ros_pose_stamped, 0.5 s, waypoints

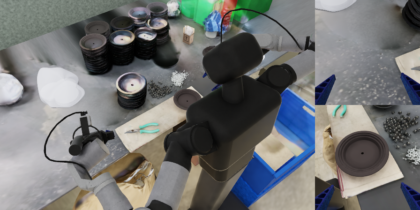R 272 -199 108, 23 76 -61, 94 -33 -5, 103. L 334 423 125, 73 -30 -62, -37 -93 2, 103. Camera -265 529 987, 51 -38 -78, -60 -80 0
right_pose: {position: {x: 0.2719, y: -0.1992, z: 0.1076}, orientation: {x: -0.737, y: -0.512, z: -0.346, w: 0.273}}
right_gripper: {position: 0.1034}
left_pose: {position: {x: 0.3344, y: 0.4229, z: 0.1247}, orientation: {x: 0.884, y: -0.162, z: 0.429, w: 0.092}}
left_gripper: {position: 0.1034}

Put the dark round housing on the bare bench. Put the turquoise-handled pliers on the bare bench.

right_pose: {position: {x: 0.2371, y: -0.1271, z: 0.0803}, orientation: {x: -0.635, y: -0.732, z: -0.164, w: 0.186}}
